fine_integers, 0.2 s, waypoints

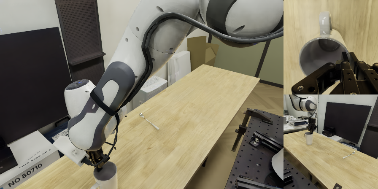R 568 273 116, -7 0 -100, 100 -3 -7, 6. Camera 174 546 707, 50 -69 -52, -81 -58 0
56820,27309,11619,-22131,-21557,782,602

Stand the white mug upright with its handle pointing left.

56654,27193,11518,-22246,-21452,792,3758
